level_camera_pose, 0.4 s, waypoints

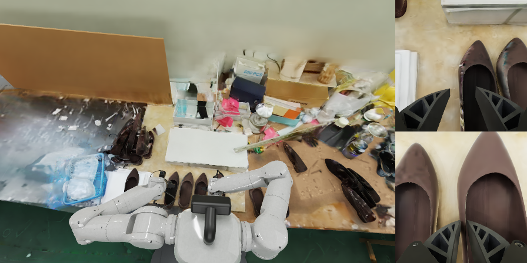R 110 1285 365, 5 97 23, 99 -1 -14, 9. L -188 1229 401, 4 92 39, 99 0 -10, 43. Camera 1347, 1 84 53, 100 -1 0
R528821341505597523599499486009 L453807350504592539599500490043

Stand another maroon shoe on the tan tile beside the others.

R525823342505597524599499486000 L453807350504592539599500490044
